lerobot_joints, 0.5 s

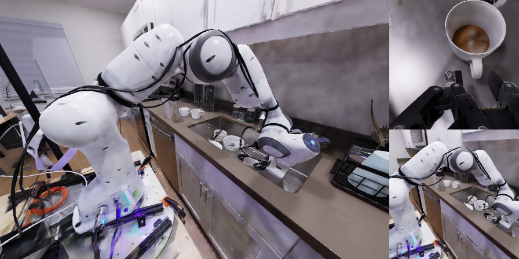R joints -20 54 -8 -91 55 131 52, 624 -216 -110, 23 46 -85, 88 -48 -2, 38. Camera 29 -416 412, 53 72 -45, 80 -60 -1
{"j1.pos": -20.2, "j2.pos": 54.3, "j3.pos": -8.3, "j4.pos": -91.2, "j5.pos": 55.3, "j6.pos": 131.4, "j7.pos": 51.9, "grip.pos": 43}

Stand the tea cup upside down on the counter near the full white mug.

{"j1.pos": -19.8, "j2.pos": 59.7, "j3.pos": -7.8, "j4.pos": -85.4, "j5.pos": 54.5, "j6.pos": 130.6, "j7.pos": 52.4, "grip.pos": 43}
